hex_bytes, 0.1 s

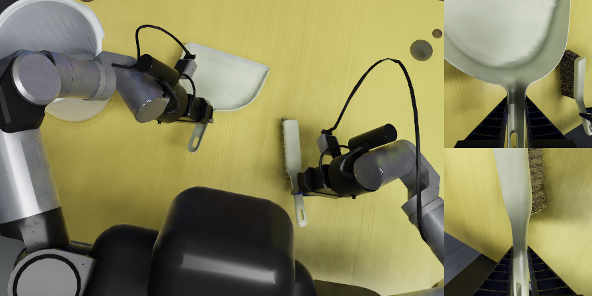R 175 1224 137, -49 87 -3, 87 49 -7, 22. L -37 1206 305, 46 89 5, 88 -44 -18, 26. Camera 1300, 0 98 19, 100 0 0

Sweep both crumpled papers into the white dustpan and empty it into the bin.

7FE81280A800800800FFF7F57E2834800800800FFF
